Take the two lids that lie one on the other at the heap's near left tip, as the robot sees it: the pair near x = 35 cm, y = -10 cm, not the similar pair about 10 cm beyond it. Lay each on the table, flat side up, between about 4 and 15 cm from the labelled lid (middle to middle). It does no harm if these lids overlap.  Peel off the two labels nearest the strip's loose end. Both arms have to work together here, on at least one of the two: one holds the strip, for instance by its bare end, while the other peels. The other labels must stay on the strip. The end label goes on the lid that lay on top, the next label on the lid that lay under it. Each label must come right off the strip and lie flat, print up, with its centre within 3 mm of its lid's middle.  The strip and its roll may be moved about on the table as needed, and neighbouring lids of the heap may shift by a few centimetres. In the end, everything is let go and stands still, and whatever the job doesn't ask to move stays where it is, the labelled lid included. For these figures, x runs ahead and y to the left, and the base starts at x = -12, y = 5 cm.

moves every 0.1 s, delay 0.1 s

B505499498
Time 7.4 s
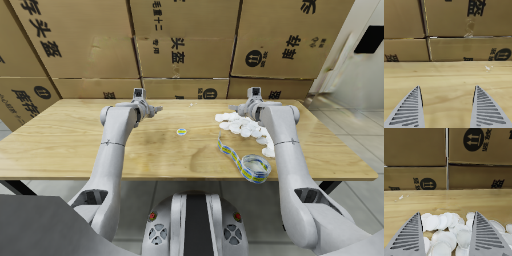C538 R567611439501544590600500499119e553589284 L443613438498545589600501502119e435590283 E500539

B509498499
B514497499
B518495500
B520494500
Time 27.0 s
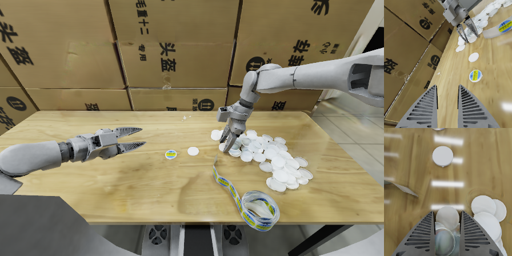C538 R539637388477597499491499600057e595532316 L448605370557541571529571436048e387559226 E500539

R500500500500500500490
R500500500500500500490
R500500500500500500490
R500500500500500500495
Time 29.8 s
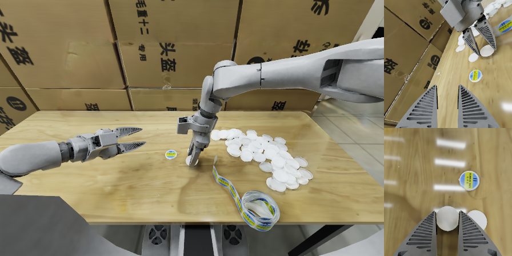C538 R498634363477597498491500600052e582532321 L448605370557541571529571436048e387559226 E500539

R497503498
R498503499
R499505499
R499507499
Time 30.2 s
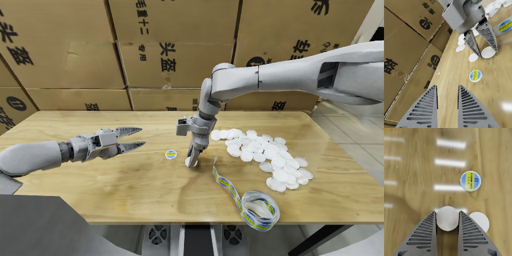C538 R497636363477597498491500600052e581533321 L448605370557541571529571436048e387559226 E500539

R499507499
R499504499
R499502499
hold
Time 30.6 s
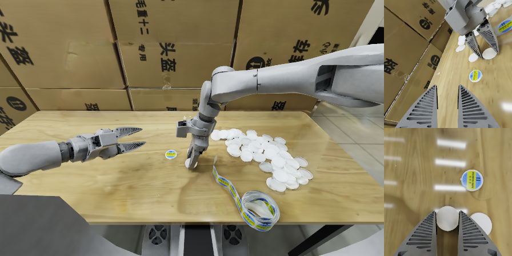C538 R497637363477597497491501600052e581534321 L448605370557541571529571436048e387559226 E500539

hold
hold
R500500500500500499514
R500500500500500499511
R501500500500500500507
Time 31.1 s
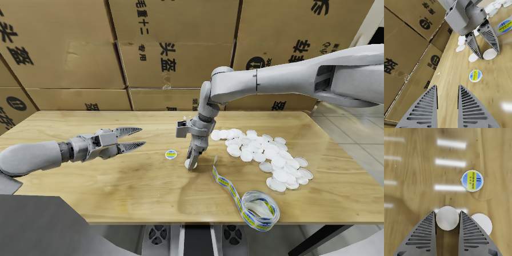C538 R497637362477597497491500600062e581534321 L448605370557541571529571436048e387559226 E500539

hold
hold
hold
R499485500500498500500 L508503498503505503500
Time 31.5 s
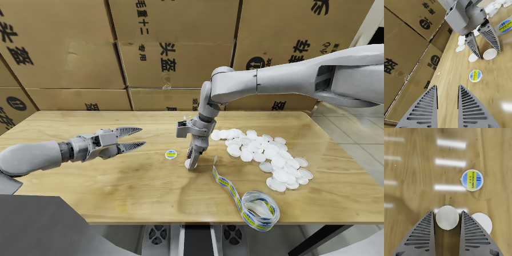C538 R497637363477597497491501600062e581533321 L448605370557541571529571436048e387559227 E500539

R500470500500495499500 L516505495507511506500
R500471502501496500500 L513503497507510506500
R503470503501493500500 L513503498507510506500
R507465502501489500500 L517505496509512507500
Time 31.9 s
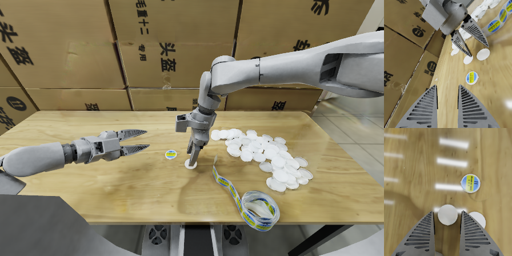C538 R498628362478598495484501599062e582528322 L454607368563540566515578439048e386559230 E500539

R505472505501491500500 L513503498507509505500
R511485505501489500500 L514502498507509505500
R518495504501485499500 L518504496509512507500
R522496505502482500500 L521505495511515508500
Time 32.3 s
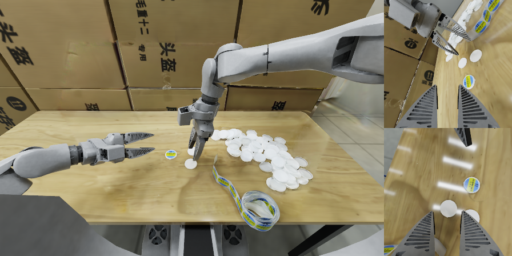C538 R503621363481598493467500594062e585522322 L461610366570539560499584446048e385559236 E500539

R522498505502482500500 L520504496511515509500
R523499504501482500500 L520503496511515509500
R523500504501482500500 L520502496511515508500
R523500504501482499500 L519502496511515507500
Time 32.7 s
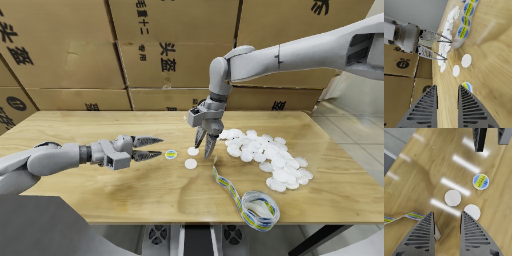C538 R512622364483598490444499583062e590520320 L469613363577540550478590461048e385559245 E500539

R523500504501482499500 L519502496511515508500
R523500504501482500500e505490498 L519502496510515508500
R524501504501482500500e504489499 L519501496510516507500
R521497507502482500500 L518501496511516507500
